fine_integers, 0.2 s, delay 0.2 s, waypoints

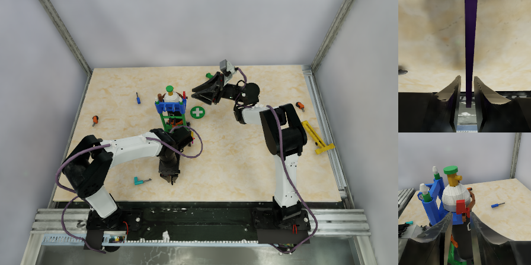R 414 -1 241, 8 96 26, 99 -5 -13, 24. L 154 99 24, -1 -1 -100, -4 -100 1, 19. Camera -158 -46 946, 49 4 -87, 1 -100 -4
41391,-84,24130,-11116,-8947,-12839,2355,15433,9936,2436,31325,-597,-218,1864

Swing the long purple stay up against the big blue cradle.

41408,0,24164,-11097,-8983,-12816,2220,14782,10230,1348,31393,-554,-162,1900
